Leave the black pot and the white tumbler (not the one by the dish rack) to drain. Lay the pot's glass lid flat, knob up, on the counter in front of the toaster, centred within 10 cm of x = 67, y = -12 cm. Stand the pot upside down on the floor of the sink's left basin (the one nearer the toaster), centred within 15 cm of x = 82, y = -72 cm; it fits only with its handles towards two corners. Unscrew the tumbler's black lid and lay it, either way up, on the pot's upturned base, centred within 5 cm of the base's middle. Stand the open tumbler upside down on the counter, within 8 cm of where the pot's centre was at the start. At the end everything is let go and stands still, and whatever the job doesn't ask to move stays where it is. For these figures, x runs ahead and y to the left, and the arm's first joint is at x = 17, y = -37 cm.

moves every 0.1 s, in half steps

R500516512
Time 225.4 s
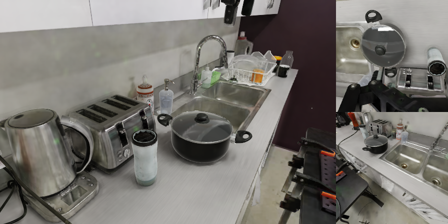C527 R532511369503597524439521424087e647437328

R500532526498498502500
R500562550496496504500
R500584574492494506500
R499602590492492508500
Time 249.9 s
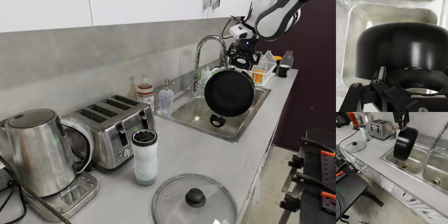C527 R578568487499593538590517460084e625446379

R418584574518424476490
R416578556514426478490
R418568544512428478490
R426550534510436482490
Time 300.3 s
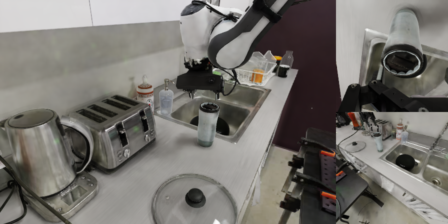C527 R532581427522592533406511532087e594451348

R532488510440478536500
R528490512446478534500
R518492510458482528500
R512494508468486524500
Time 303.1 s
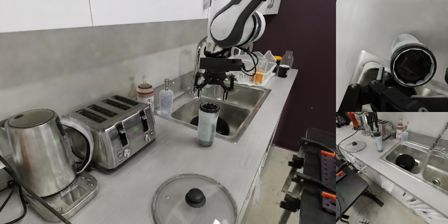C527 R538585429501600498402501518087e602448362

R492554516
R490550516
R492538516
R492526516
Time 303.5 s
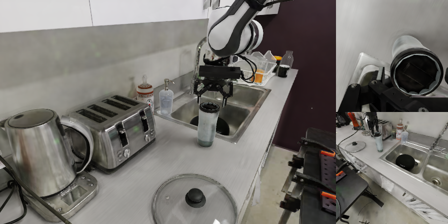C527 R539591429501600498402501518087e599450363

R494516516
R494510514
R492508514
R492508514
R492508514
R492508514
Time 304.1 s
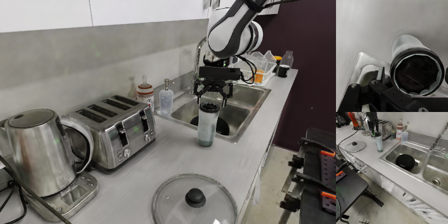C527 R539591430501600499402501518087e598451363

R494508512
R496508510
R496506508
R496502504
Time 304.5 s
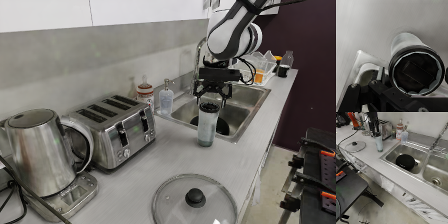C527 R538592431501600500401500517087e597451363

R496500502
hold
hold
hold
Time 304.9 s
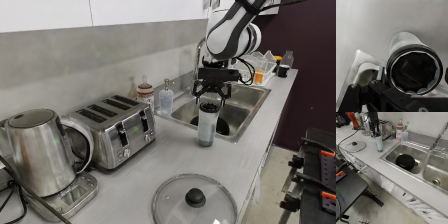C527 R538592431500600501401500517087e597452364

hold
R502500498500500500460
R502500498500500500460
R502500498500500500460
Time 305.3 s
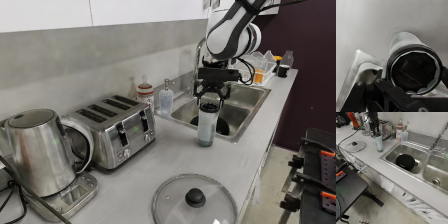C527 R538592431500600501401500517078e597452364

R502500498500500500460
R502500498500500500460
R502500498500500500460
hold
hold
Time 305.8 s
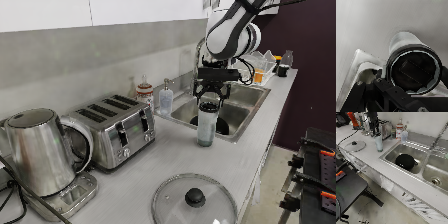C527 R538592431500600501401500517078e597452364

R502500498500500500514
R502500498500500500510
R504496498500500500510
R504494498500500500505
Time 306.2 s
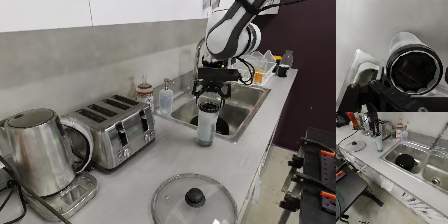C527 R538592431500600501401500517087e597452364

R504494498
R504494498
R504494498
R504494498
R504494498500500500460
R504494498500500500460
